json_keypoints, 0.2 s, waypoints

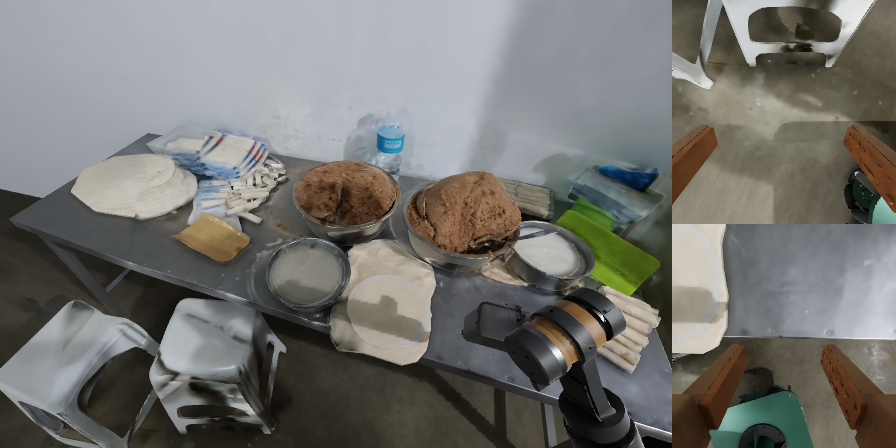R 527 -286 144, 34 -10 -94, -31 -95 -1, 42. L 369 419 -216, 39 0 -92, 0 -100 0, 72. Base. Camera 269 -1 690, 72 0 -70, -1 -100 0
{"right": {"points": [486.2, -273.0, 256.0, 536.4, -256.1, 144.0, 517.3, -314.9, 143.7]}, "left": {"points": [322.0, 418.4, -105.7, 368.8, 372.8, -216.3, 368.7, 464.8, -216.0]}, "base": [0.0, 0.0, 0.000]}

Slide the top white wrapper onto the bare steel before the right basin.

{"right": {"points": [486.3, -272.7, 256.2, 536.3, -256.6, 144.1, 517.7, -313.9, 143.8]}, "left": {"points": [321.9, 418.7, -105.6, 368.7, 373.1, -216.2, 368.6, 465.1, -216.0]}, "base": [10.1, -0.5, 0.017]}
